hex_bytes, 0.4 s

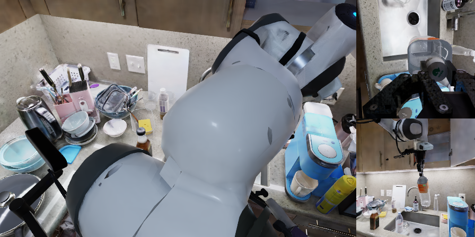R 305 455 554, 1 90 44, 24 -43 87, 30. Camera 977, 0 70 71, 100 0 0

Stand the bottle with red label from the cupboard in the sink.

7F185BA5892C7F4825FFD
